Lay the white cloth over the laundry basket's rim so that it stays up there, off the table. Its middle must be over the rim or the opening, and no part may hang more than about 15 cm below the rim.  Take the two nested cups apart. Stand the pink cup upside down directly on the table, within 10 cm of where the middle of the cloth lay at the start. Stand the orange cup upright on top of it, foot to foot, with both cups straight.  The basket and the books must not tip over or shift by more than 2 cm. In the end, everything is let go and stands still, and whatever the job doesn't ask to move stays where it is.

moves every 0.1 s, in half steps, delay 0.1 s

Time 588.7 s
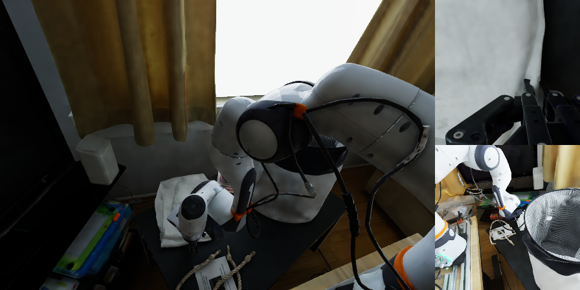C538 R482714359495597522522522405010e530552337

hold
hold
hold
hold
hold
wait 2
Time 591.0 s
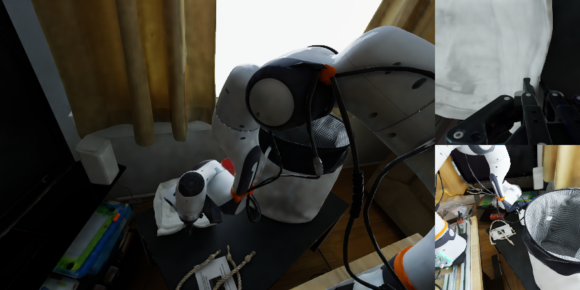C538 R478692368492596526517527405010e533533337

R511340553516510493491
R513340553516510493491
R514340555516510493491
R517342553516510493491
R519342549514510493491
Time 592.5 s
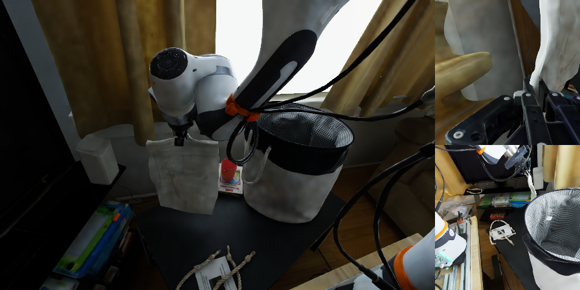C538 R474606396498584554496554416010e559484316

R542336495505504488491
R542338495503504490491
R540340495503504490491
R538342496503504490491
R534342498503504488491
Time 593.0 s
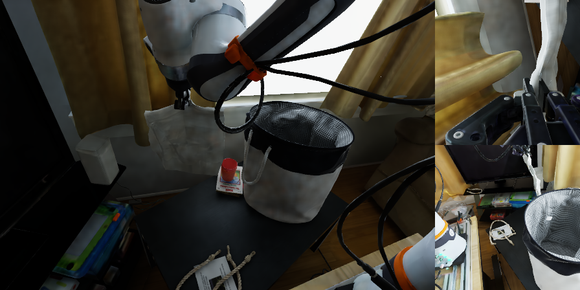C538 R478572398502581559492559419010e570475303

R528342500503504488491
R526342500503504490491
R522344501501504490491
R522344501501502490491
R520344501501502490491
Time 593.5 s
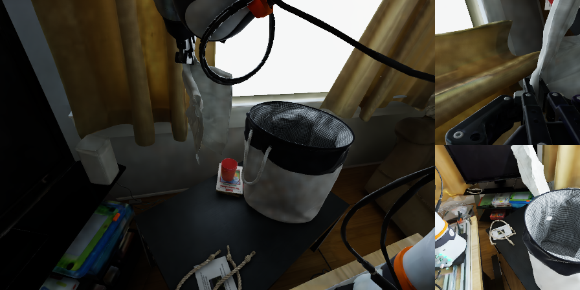C538 R481542400506577564488564424010e577472295

R520346501499502490491
R518348501499504490491
R532354508499504490491
R543360515497506490491
R572384527497508490491
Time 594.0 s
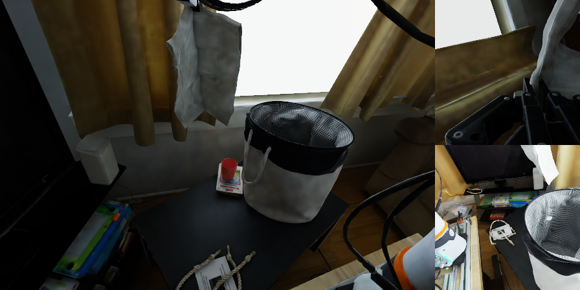C538 R485514402510573568484568429010e579471292

R596404538495512492491
R604442539495510492491
R604472535493508492491
R598492528491506491491
R573502515491504491491
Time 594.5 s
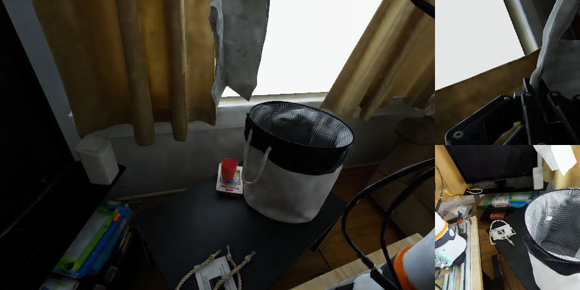C538 R501498411517571569477571433010e582470291

R573508511491502491491
R577510511491502491491
R589512516493504492491
R573510511492502493491
R573508513492500493491
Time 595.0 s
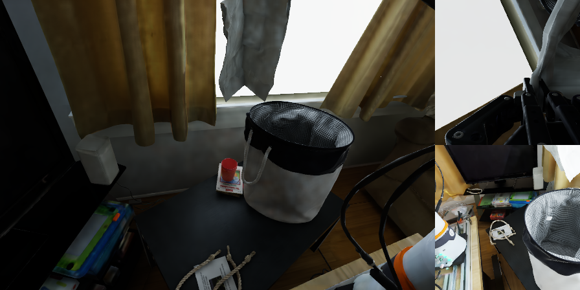C538 R517498418524571566472571435010e585470290

R575508517494500494491
R581508521494500494491
R569508516494498494491
R563508514494498494491
R554506509494498494491
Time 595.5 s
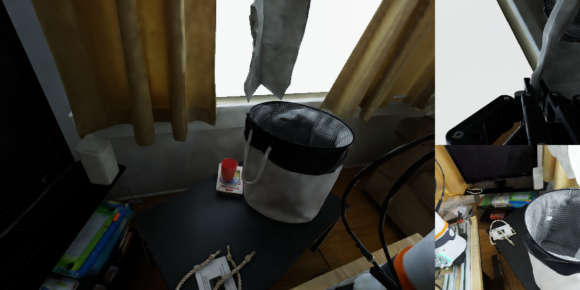C538 R529498423528571565469571436010e587470289

R548506507494496494491
R542504507494496494491
R536504504494494494491
R528504502494494494491
R524504502494494494491
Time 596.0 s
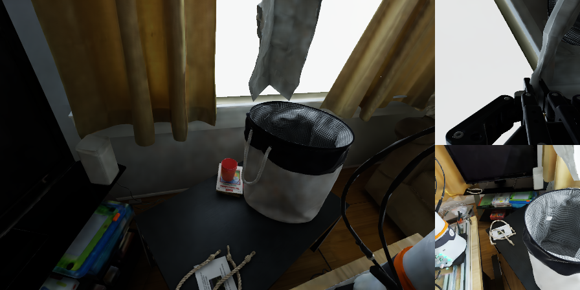C538 R538498426530571564467571438010e588470288

R522504499496494494491
R522504501496494494491
R524504502496494494491
R522502499494492494491
R516502497494492494491
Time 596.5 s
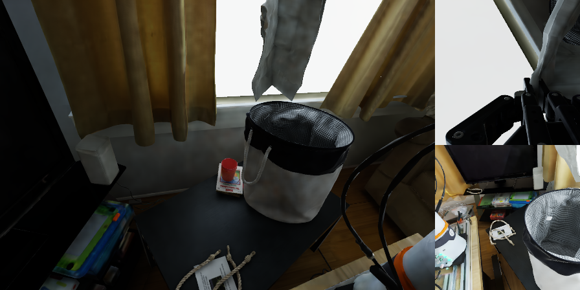C538 R540498427531571564466571438010e588470288

R510502495494492494491
R507502492494492494491
R505504492494492494491
R505504492494492494491
R505504492496492494491
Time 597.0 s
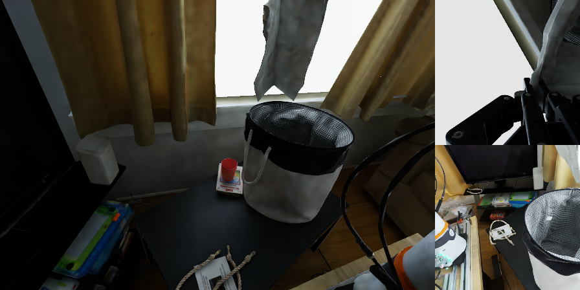C538 R542498428531571564467571438010e589470288

R503502492496494496491
R498502494
R496502496
R496502498
hold
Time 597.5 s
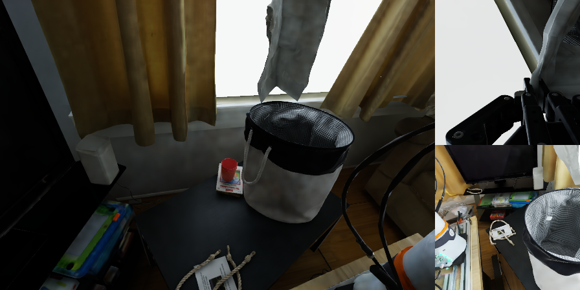C538 R542499427531571563471571436010e589470287

hold
hold
hold
hold
hold
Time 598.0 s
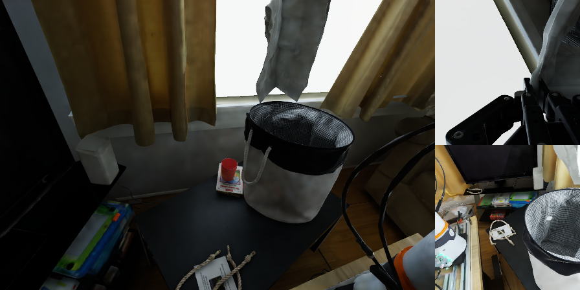C538 R542499426531571563470570435010e589470287

R525500516500506500491
R552500529502512500491
R576500541502516500491
R564500536502514500491
R563500542502514500491
R565500546504514498491
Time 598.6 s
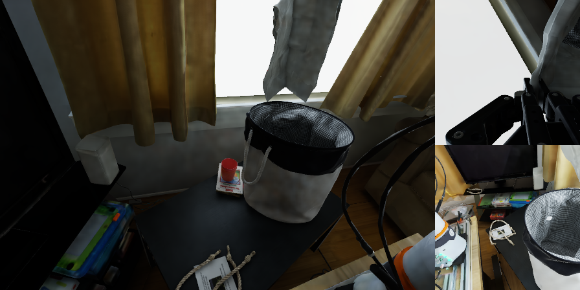C538 R552499430535571561466570438010e589470287

R575498553504516498491
R559496548504514498491
R563492552504514496491
R567490556506516496491
R576490561506518494491
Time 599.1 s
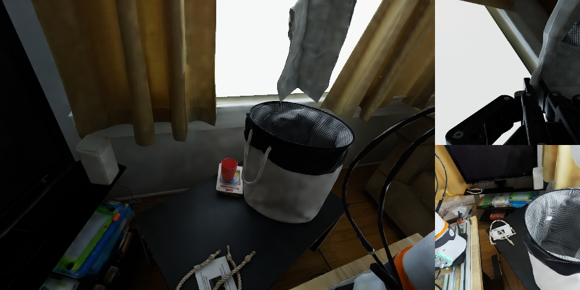C538 R566500436540571557460570441010e589470290

R561490554506514494491
R563490556506516494491
R567490556506516496491
R576490561506520496491
R561490554506516496491
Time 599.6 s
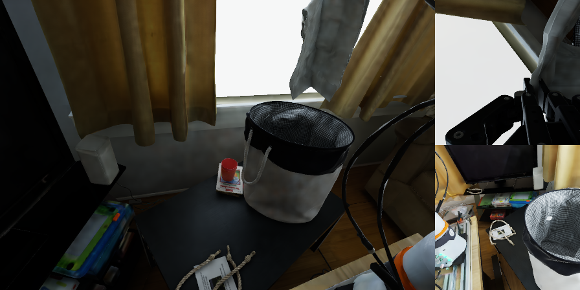C538 R580500443545571554455571445010e589470295

R563490556506516494491
R566490558506518494491
R578490563506520494491
R563490554506518494491
R565490556506518494491
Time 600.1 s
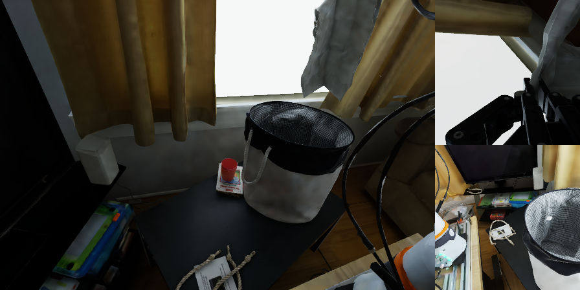C538 R592500449550570551452571449010e589471300

R568490559506518494491
R578488561506520494491
R563490554506518494491
R561504554502516498491
R561518554498514504491
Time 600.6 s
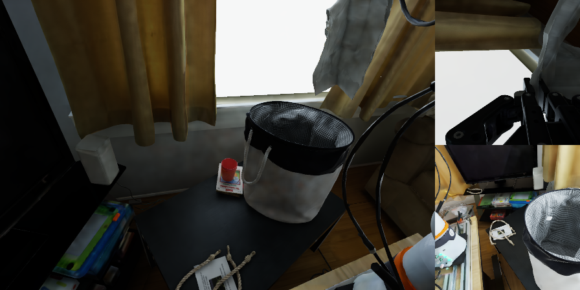C538 R605500455555569547448572455010e589473307

R567530554495514508491
R551522545496510506491
R533540540489506511491
R514560535485502519491
R506568532482502523491
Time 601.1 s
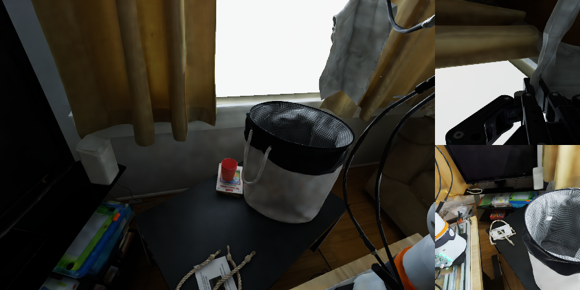C538 R615507461553575541440567455010e589476315

R508578529478502525491
R510584527476502525491
R508580525477502523491
R506584524476502525491
R505586522474500526491
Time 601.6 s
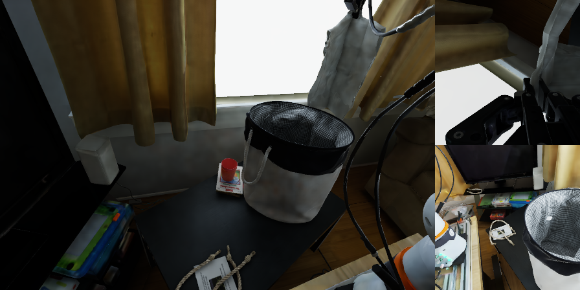C538 R617523463538587531430549448010e591479324

R503580522476500525491
R480568501479500519491
R455556479483500515491
R454534475487500509491
R441520458490500505491
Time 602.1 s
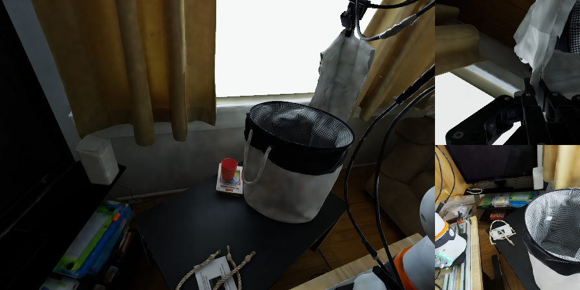C538 R617537464525595520424532444010e593484331

R438514440492500503491
R427514421492498503491
R420514409494496504491
R420516405496494502491
R422520403498492502491
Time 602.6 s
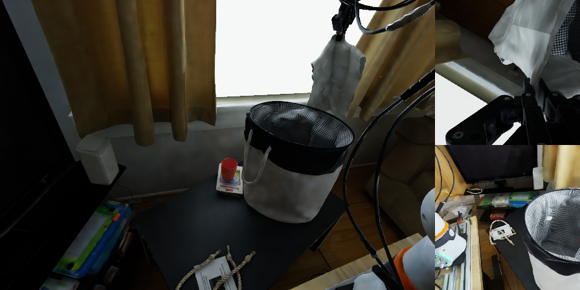C538 R606540457521596518426527439010e591480325

R445518424
R451524423500494500491
R453528419500492498491
R460526431500492498491
R461530423500488498491
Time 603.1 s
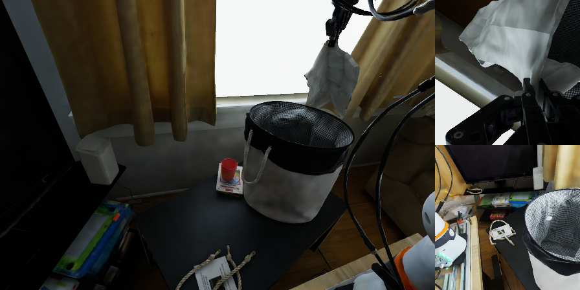C538 R596542445518597518430525433010e590475313

R461532417500484496491
R469530424500484496491
R477534414500480496491
R486538407498476496491
R494538407498476496491
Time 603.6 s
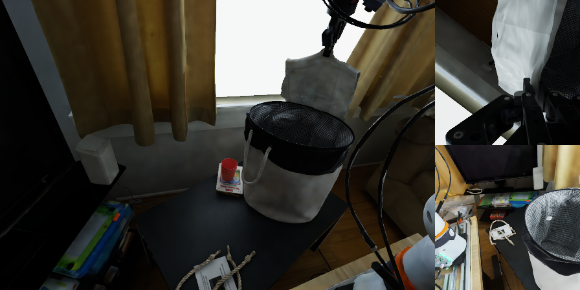C538 R589549432515597520438525426010e591471300

R502540402498472498491
R510542400498468500491
R514538407498468500491
R522542407498466502491
R526544407498464504491
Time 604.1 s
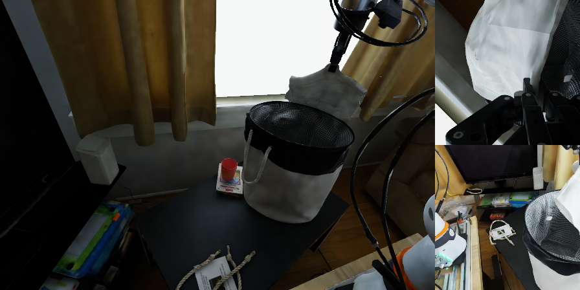C538 R591555419513597520452524416010e593470288

R526542413498466504491
R531544418500466504491
R537546422500466504491
R539548426498466504491
R543552431498464504491
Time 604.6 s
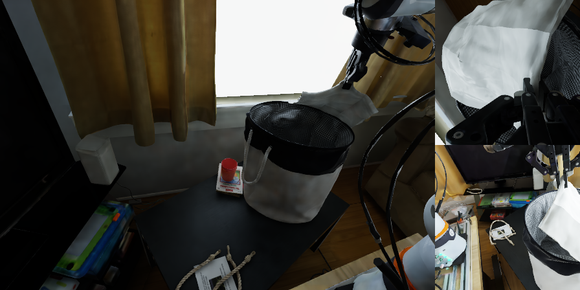C538 R599563405509597521471522407010e596470276

R544552435498464506491
R544552439498464506491
R544556443498466504491
R542560447498466504491
R539562450498468502491
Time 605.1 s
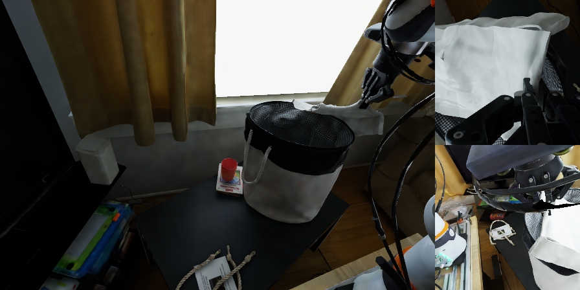C538 R611574394503598519490520402010e600471269

R537564456496472502491
R532562464496476500491
R526556472496480500491
R522550477496482500491
R513538487496486498491
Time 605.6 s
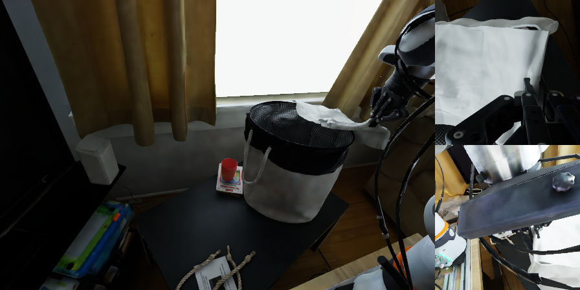C538 R618584387499598518504518402010e602472268

R511534491496488498491
R510530495498490498491
R510530495498490498491
R510528493496492498491
R508526493496492498491
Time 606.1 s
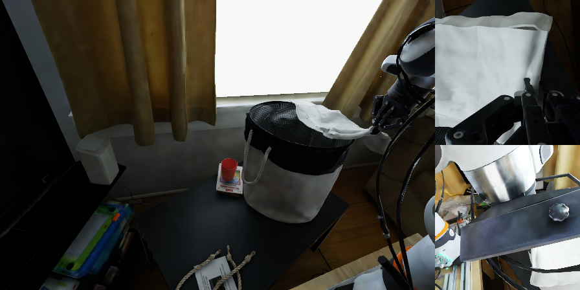C538 R621589385498598518509518402010e603472270

R508526495496492498491
R508526495496492498491
R508524497496494498491
R504518498498494498491
R502514498
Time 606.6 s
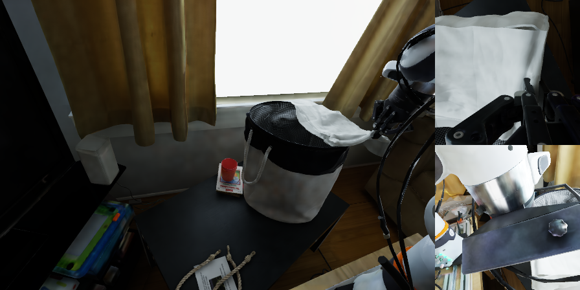C538 R622592384498599517511517402010e603471271

R500510500
R500510500
R500508500
R500508500
R500506500
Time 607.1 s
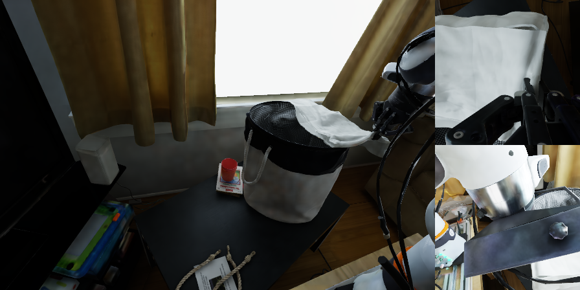C538 R623593384498599517513517402010e604471272

hold
hold
hold
hold
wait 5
R500498500500502500539
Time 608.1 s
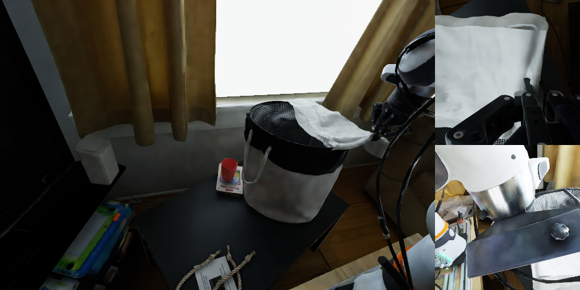C538 R623594384498599516514516402010e605471273

R500498500500502500539
R500498500500502500537
R500498500500502500527
R500498500500502500519
R500498500500500500510
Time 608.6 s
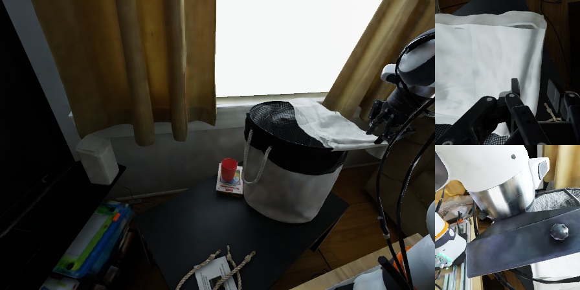C538 R623594384498599516514516402042e605471273

hold
hold
hold
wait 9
R492472501502504502520
R484446505504508502520
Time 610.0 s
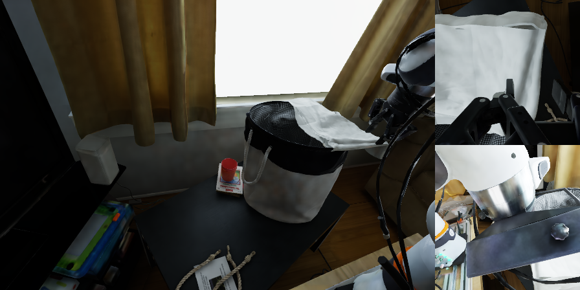C538 R623593384498599517513517402052e604472271

R447426515506516504536
R415418521510522507528
R399444520510522507519
R395474517507520508511
R395500513505518510500
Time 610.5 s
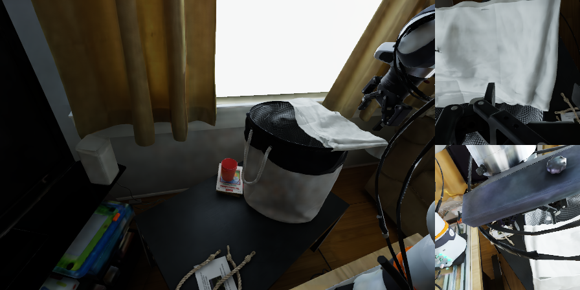C538 R612581389499597523505523403087e604473265

R419514509501514510500
R419520513503514508500
R417520519505514508500
R406522522505516508500
R421524519503514508500
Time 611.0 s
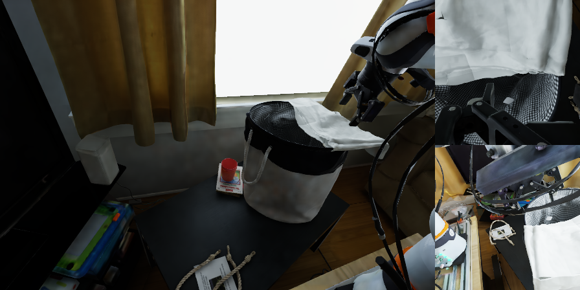C538 R596580392498597526497526403088e602472266

R420524521503514508500
R418524523505514508500
R408524526505516508500
R422524521504514506500
R420524523504514506500
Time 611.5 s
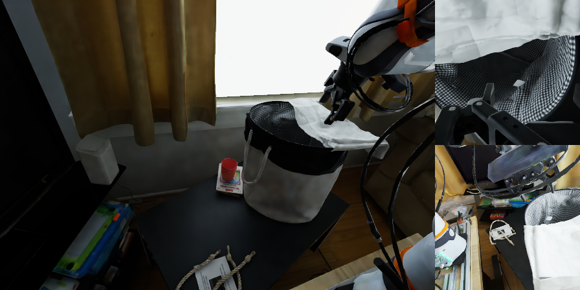C538 R581582395497595530489530405088e600471270

R418522527504516506500
R410522532505516508500
R424520529504514506500
R422522529504514506500
R418522533504514506500
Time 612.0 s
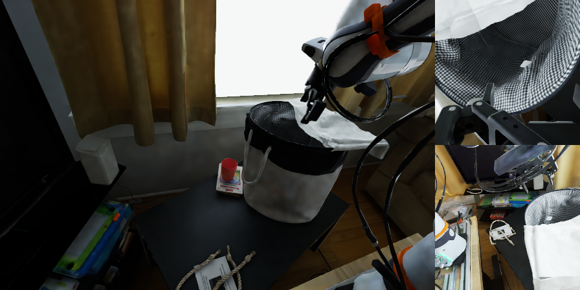C538 R566583398497594534482533407088e595470276

R410522534504514506500
R428522531504512504500
R428522533504512504500
R426524535504514504500
R415524539504516504500
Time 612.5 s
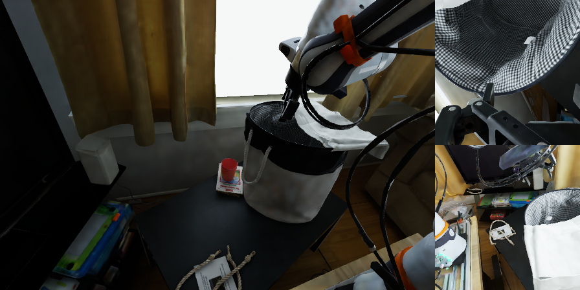C538 R551584402496593538475535410088e591470283

R430524534504512504500
R426524535504512506500
R423524537504514506500
R413524539504516506500
R426524533504512506500
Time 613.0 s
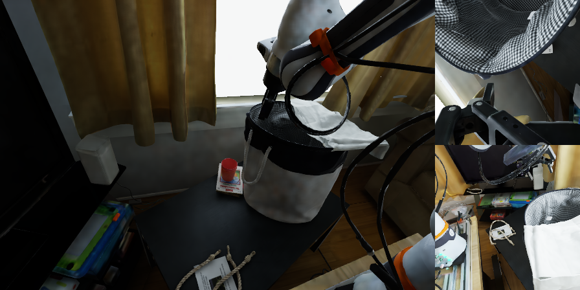C538 R537585406498591542468539414088e586470290

R424528533504514506500
R422530535504516506500
R411530536503516508500
R426528531502514506500
R426538533502518506500
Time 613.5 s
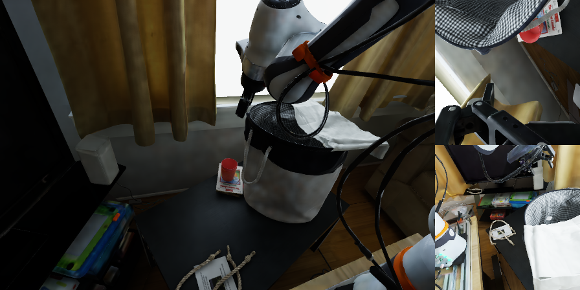C538 R522587410498588547460542419088e582472300

R424544533506524506500
R412552534507526508500
R428548525503522508500
R434560528507528510500
R440572532511534511500
